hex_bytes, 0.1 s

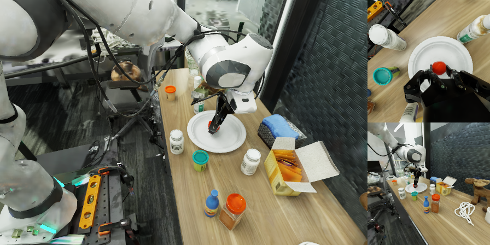R 112 516 508, -22 97 11, 49 1 87, 40. Camera 549, 0 69 72, 100 0 0

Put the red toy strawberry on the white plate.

7FB8038097FE7FB80A47D
